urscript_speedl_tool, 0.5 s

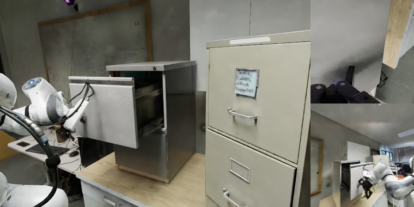R -381 337 928, 13 76 64, -40 63 -67, 87. Camera 735, -1 23 97, 100 5 0

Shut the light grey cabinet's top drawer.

speedl(in_tool([0.015, -0.084, 0.078, 0.22, 0.25, -0.01]), a=5)
rq_move(0)
